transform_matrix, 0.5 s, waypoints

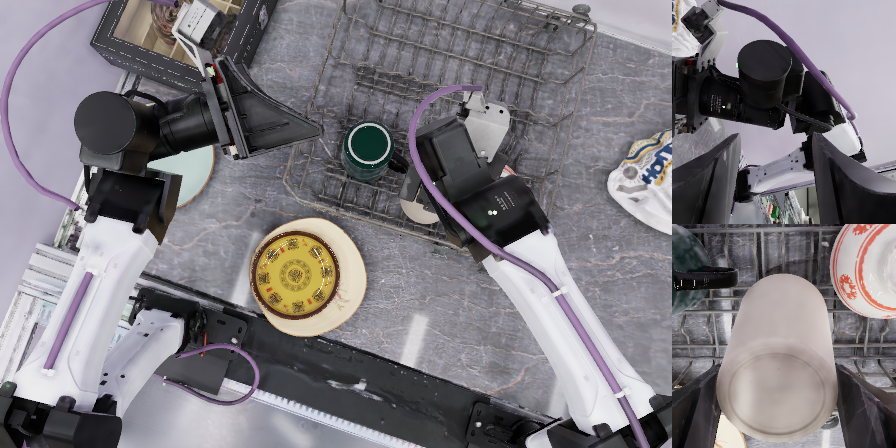R 331 -17 153, 47 3 -88, 2 -100 -3, 67. L 298 165 367, 54 -84 9, -31 -10 94, 44. Camera 149 86 878, 11 4 -99, 32 -95 0
right matrix: 0.881 0.018 0.473 0.331 0.004 -0.999 0.032 -0.017 0.473 -0.026 -0.881 0.153; gripper: 0.067
left matrix: 0.783 -0.314 0.537 0.298 0.536 -0.097 -0.839 0.165 0.316 0.944 0.092 0.367; gripper: 0.044

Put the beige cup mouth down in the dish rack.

right matrix: 0.890 0.019 0.457 0.327 0.016 -1.000 0.010 -0.021 0.457 -0.001 -0.890 0.150; gripper: 0.026
left matrix: 0.782 -0.318 0.536 0.298 0.536 -0.097 -0.839 0.165 0.319 0.943 0.094 0.367
